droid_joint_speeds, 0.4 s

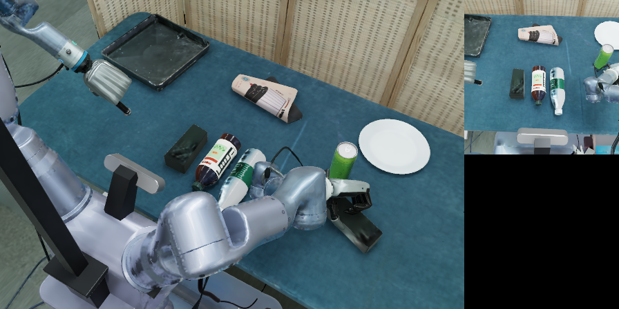R joints 59 -105 24 -61 11 77 -102, 437 -358 25, -20 -15 -97, 93 -34 -14, 59, tips -35 90 120, -48 139 134, -49 80 93, -60 80 76, -71 82 58. L joints -64 -46 25 -80 136 64 -2, 331 323 171, -1 26 -97, 6 -96 -26, 87, tips 21 70 139, 34 146 151, 41 67 105, 50 71 82, 65 73 70. Camera -212 -408 1060, 51 33 -80, 54 -84 0

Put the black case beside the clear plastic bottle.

[0.02, 0.27, 0.07, -0.44, 0.12, 0.23, -0.08, 0.63, 0.000, 0.000, 0.000, 0.000, 0.000, 0.000, 0.000, 0.000, 0.000, 0.000, 0.000, 0.000, 0.000, 0.000, 0.000, 0.00, 0.00, 0.00, 0.00, 0.00, 0.00, 0.00, 0.06, 0.000, 0.000, 0.000, 0.000, 0.000, 0.000, 0.000, 0.000, 0.000, 0.000, 0.000, 0.000, 0.000, 0.000, 0.000]
